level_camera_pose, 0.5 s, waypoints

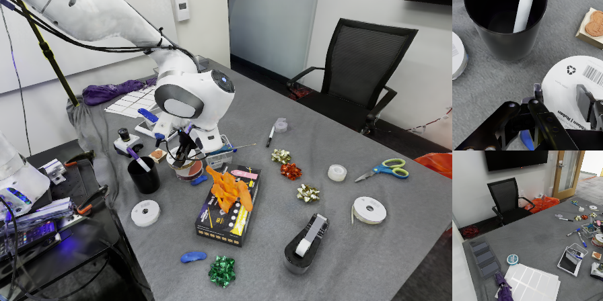R -189 532 563, -50 85 15, 17 -8 98, 41. Camera 616, -4 66 75, 100 5 0
R453633391450585515517492598041

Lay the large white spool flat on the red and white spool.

R453638390451586513516494599032
